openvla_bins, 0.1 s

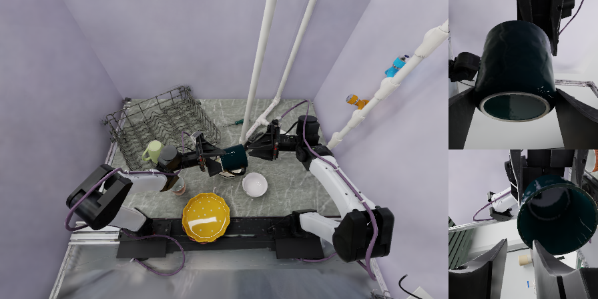R 96 -2 657, -99 -5 15, 8 67 74, 29. L -4 37 694, 97 -22 5, -11 -66 -75, 85. Camera 855, 2 -52 -86

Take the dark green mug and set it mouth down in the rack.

128 127 128 127 130 127 83 123 114 137 121 119 121 126
